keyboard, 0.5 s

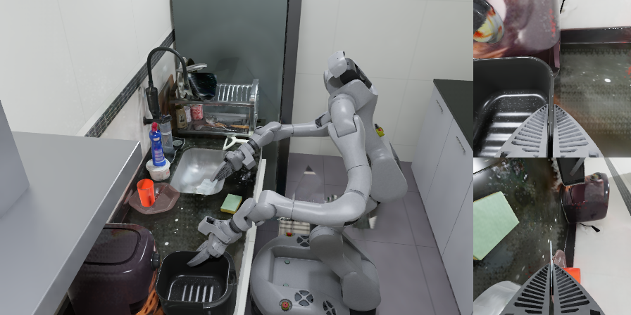R -109 1217 1588, -73 41 -55, -36 -91 -20, 2. L -170 1223 1092, -68 73 -2, 5 8 100, 7. Camera 1327, 0 56 83, 100 0 0

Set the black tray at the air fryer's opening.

R> a34 f42 s62 i3 q5 j2 x2 L> a18 w2 x7
